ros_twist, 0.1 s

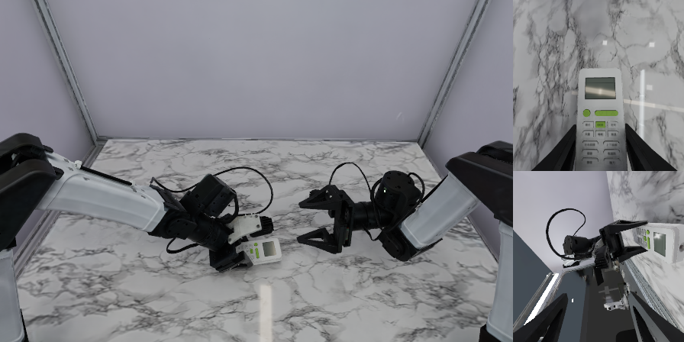R 246 -96 152, -15 99 1, -28 -3 -96, 80. L 251 25 38, 18 -58 -79, -98 -17 -9, 55. Camera -166 2 638, 76 0 -65, 1 -100 1

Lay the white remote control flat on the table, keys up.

right_twist: {linear: {x: 0.000, y: 0.000, z: 0.000}, angular: {x: 0.00, y: 0.00, z: 0.00}}
right_gripper: {position: 0.080}
left_twist: {linear: {x: -0.008, y: -0.006, z: -0.026}, angular: {x: 0.03, y: 0.08, z: 0.05}}
left_gripper: {position: 0.044}
